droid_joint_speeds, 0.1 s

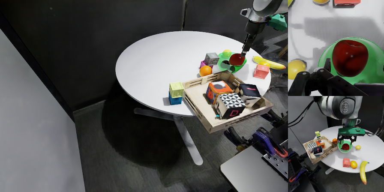R joints -35 28 13 -117 -11 144 -47, 557 -223 127, 0 -1 -100, -55 84 -1, 88. Camera 144 540 546, 66 -25 -71, -43 -90 -8

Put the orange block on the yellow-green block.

[0.05, -0.17, -0.25, -0.19, 0.20, 0.04, 1.00, 0.00]
